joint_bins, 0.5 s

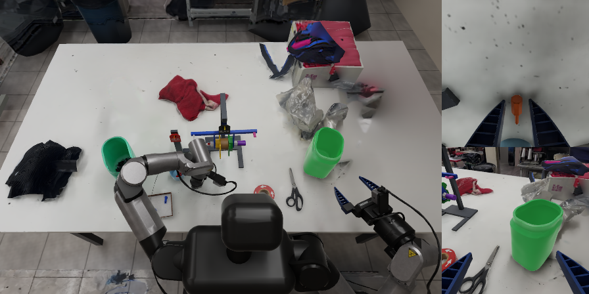R joints 34 -40 -86 -125 55 -77 55, 244 -418 245, 90 35 -28, 37 -93 2, 102. L joints -114 60 -101 -108 -77 -73 -51, 364 148 16, 5 10 -99, -95 31 -2, 29. Camera -125 43 1157, 51 0 -86, -1 -100 -1

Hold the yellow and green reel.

128 128 128 128 128 128 128 255 120 131 133 128 137 118 130 151
